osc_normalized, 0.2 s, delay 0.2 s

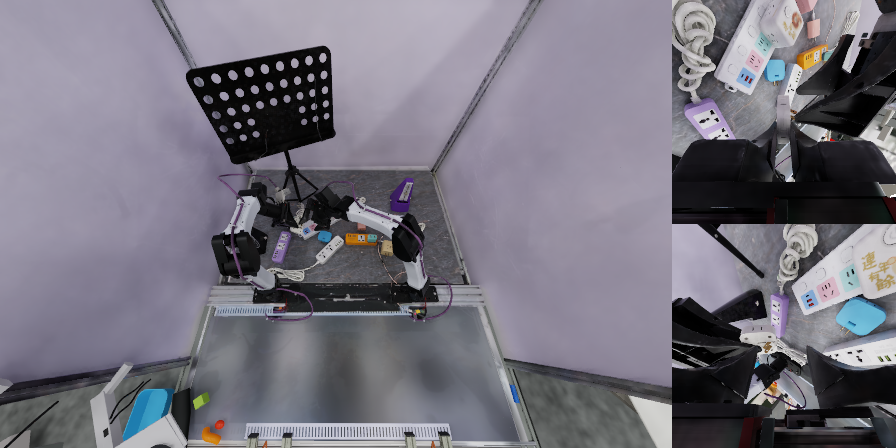R 278 162 160, 22 64 -74, -6 -75 -66, 79. L 270 222 171, 13 -71 -70, -23 -71 67, 16. Camera -151 35 941, 48 0 -88, 0 -100 -1

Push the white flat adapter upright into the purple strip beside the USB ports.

[0.000, -0.001, 0.002, 0.000, 0.000, 0.000, -0.77, 0.000, 0.000, 0.000, 0.000, 0.000, 0.000, 0.98]
